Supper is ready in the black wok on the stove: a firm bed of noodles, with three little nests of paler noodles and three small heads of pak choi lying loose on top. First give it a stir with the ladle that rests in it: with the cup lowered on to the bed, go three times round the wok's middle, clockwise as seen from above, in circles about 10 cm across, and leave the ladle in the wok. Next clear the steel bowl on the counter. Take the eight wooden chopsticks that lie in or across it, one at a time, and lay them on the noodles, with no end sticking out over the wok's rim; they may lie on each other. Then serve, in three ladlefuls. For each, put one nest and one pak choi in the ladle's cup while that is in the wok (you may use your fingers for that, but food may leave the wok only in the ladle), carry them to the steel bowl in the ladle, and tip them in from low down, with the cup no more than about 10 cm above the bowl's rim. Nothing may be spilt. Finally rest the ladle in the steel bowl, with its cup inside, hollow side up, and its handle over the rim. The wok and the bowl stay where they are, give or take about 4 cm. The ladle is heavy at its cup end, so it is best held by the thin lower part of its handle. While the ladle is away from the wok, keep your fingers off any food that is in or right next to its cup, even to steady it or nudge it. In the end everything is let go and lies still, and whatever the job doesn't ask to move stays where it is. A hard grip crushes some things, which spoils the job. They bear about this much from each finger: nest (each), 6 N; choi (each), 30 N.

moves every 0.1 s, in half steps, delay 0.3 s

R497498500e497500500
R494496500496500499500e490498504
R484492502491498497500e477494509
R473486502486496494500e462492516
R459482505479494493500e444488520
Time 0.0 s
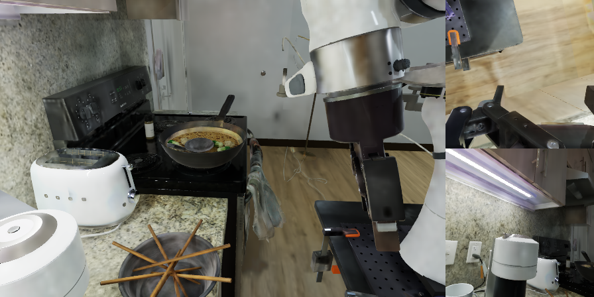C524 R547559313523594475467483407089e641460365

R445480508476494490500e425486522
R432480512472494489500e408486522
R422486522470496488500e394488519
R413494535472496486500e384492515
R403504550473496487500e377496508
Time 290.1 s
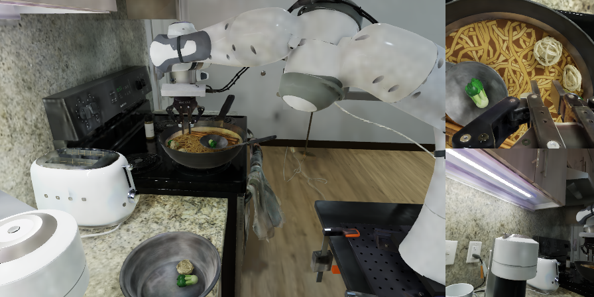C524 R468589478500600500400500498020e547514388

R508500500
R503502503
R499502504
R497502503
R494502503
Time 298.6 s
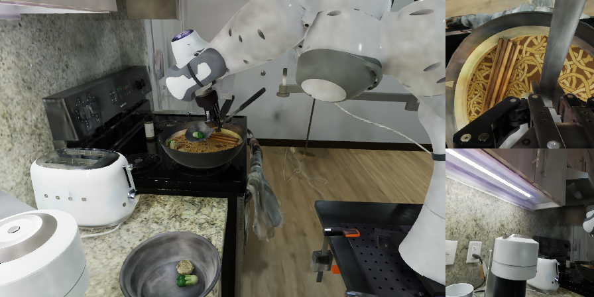C524 R497588483532587537490541410019e547506365

R487502510514502497490
R484504504511502497490
R482508496511502497490
R479512490511502497490
R476510485510502499490
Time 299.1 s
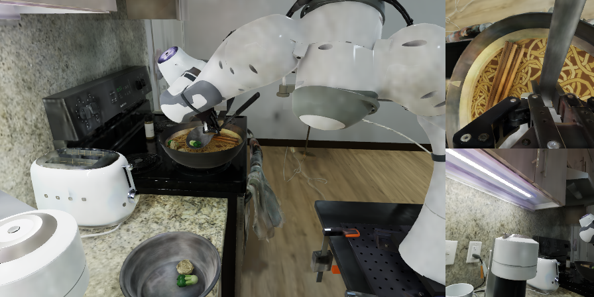C524 R496591483538580546495551414019e544514359

R474506480508502500490
R473500479506502500490
R473498476
R473498473
R474498472
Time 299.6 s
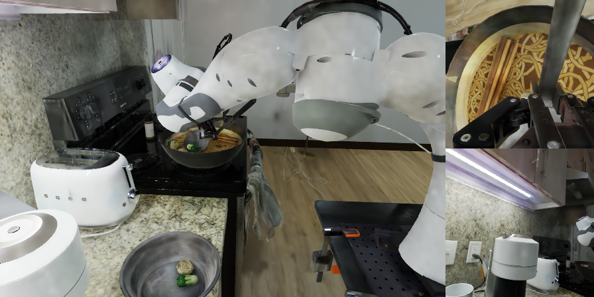C524 R493593479539578549496555417019e544517357

R476498470
R476498468
R476498468
R476498468
R476498468
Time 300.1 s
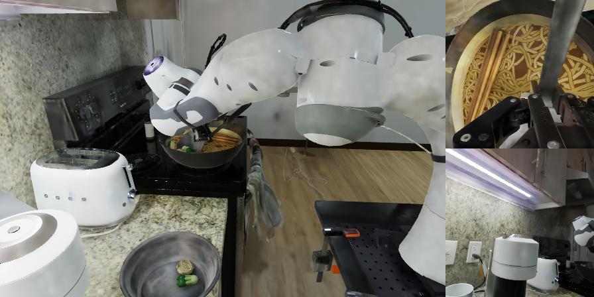C524 R489593475539578550496555417019e544517355

R476498470
R481498476
R483500480
R486504486493504504490
R487508487489502509490
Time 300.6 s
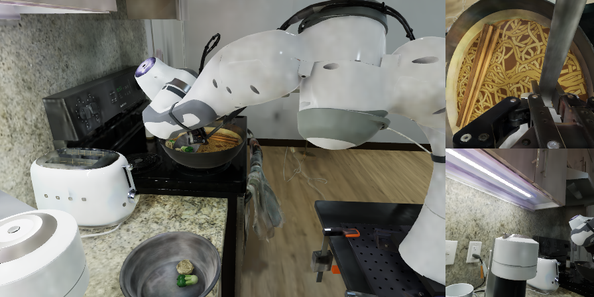C524 R486593469539577550496556417019e544518353

R490516493475502517490
R493524496462502524490
R494530500452502531490
R497534500447500537490
R499534499445500539490
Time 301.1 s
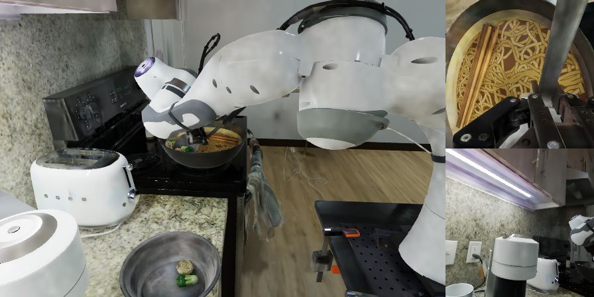C524 R486593470538580547494553415019e544516355

R497534494445500539490
R496522493445498539490
R494512492447498537490
R494502489448498539490
R496492487447500537490
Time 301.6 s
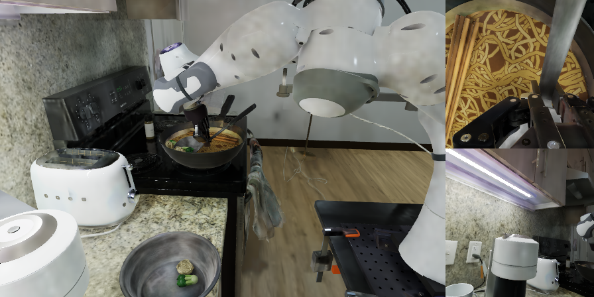C524 R488598473523595523486526405019e546508367

R494482489447500537490
R491474492448498539490
R484468493456498536490
R480466492463498531490
R474456486476514519490
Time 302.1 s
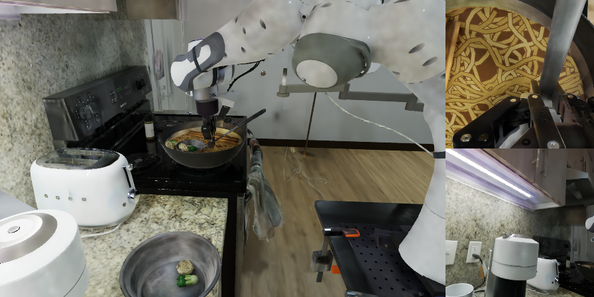C524 R491600475507600498483499401019e550502379

R470448482486530509490
R467440479493542501490
R470436479497550497490
R476436482500554494490
R483436483501556490490
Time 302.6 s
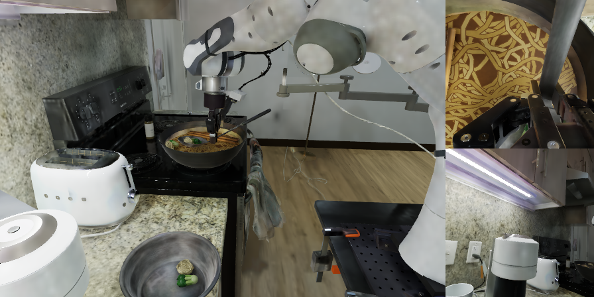C524 R491596476496599484473484405019e554498387

R487438485501556490490
R490438487503556489490
R493440490504556490490
R493440490504556490490
R493440490504556490490
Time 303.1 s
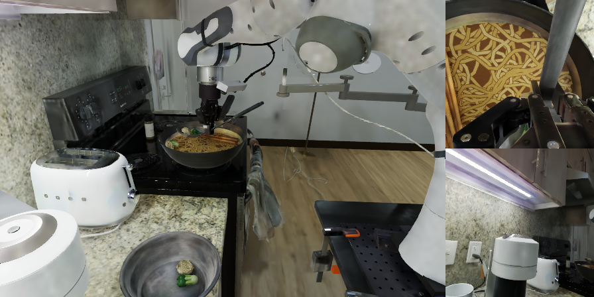C524 R488588474498599488445489417019e554497383

R493442490506556491490e494502477
R493444493506554491490e493504479
R491450494507550490490
R490466496504534493490
R490482499503520494490
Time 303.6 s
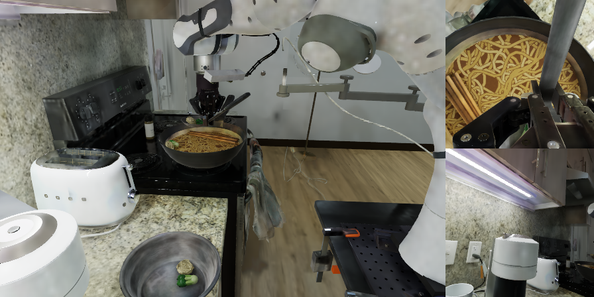C524 R488577473501600493418497443019e554496379

R493492499501510496490
R494496500500506497490
R494494500
R493492499
R493492499
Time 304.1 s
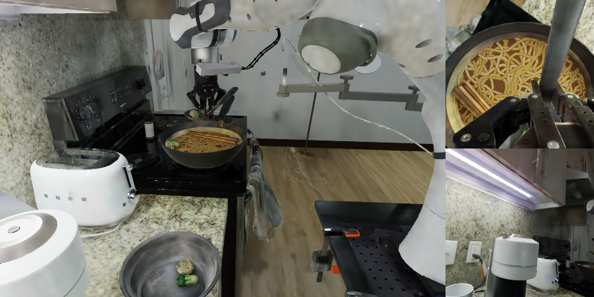C524 R487574473502600495411500455019e553496377

R493494499
R494498500
R496500501
hold
hold
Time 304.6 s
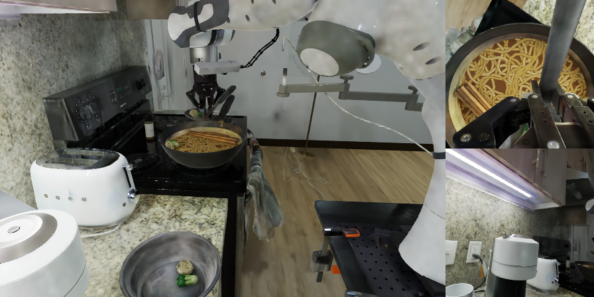C524 R487573472504600496410501456019e553497377

hold
hold
hold
hold
hold
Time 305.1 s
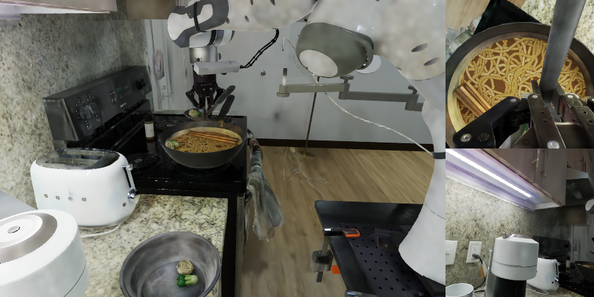C524 R487573473503600495410501457019e553497376

hold
R497504469
R495506439
R495510411
R498510391499498501490
R502510387
R505508390
R508508392
R512508394497502506490
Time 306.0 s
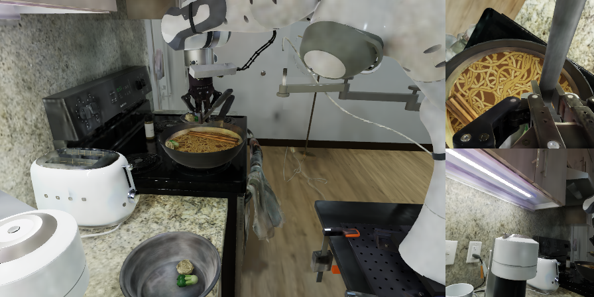C524 R484574462505600495411502455019e553496370

R512508394497502506490
R512510394
R512510394
R512510394
R512510394499502504490
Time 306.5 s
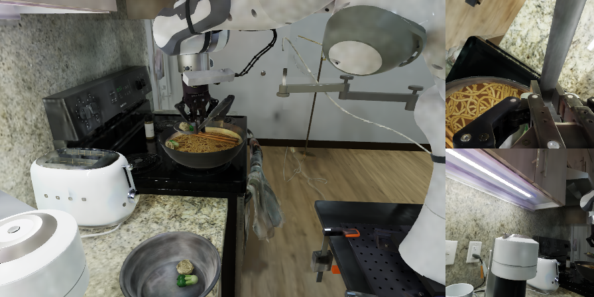C524 R482576442505600495411502454019e556492355

R512510394
R512510397499500504490
R512512397
R513512398
R512512399497502506490
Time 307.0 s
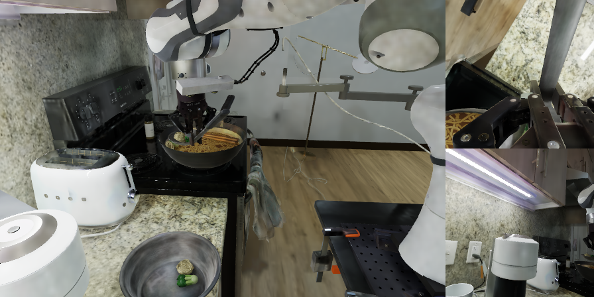C524 R481577423506600495412503453019e562489343

R512514399496502504490
R511516401496502504490
R511516401496500504490
R511522404497500506490
R511526404497500506490e546486456
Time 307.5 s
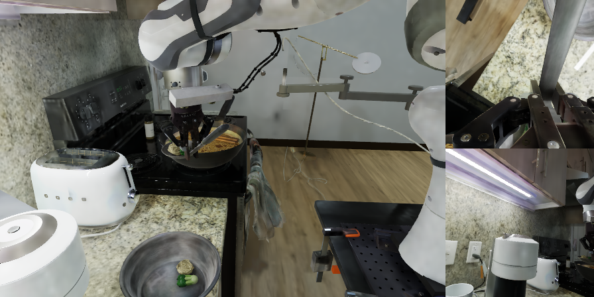C524 R480579404506600495412503452019e567488333

R512530405e544490459
R512536411
R512542416
R511548421
R509554422503500503490
